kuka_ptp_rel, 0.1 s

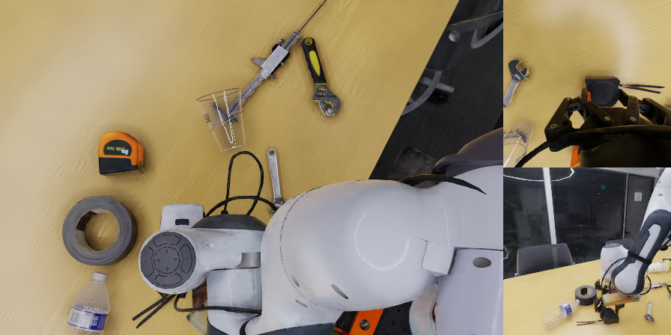R joints 1 19 16 -142 -21 160 48, 445 159 20, 0 0 -100, 23 97 0, 71. Camera 346 121 1000, 10 -17 -98, -85 -52 0

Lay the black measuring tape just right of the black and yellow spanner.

PTP_REL {A1 -0.42, A2 -1.80, A3 0.79, A4 -0.35, A5 1.96, A6 -1.20, A7 -1.48}
GRIP(31.9)
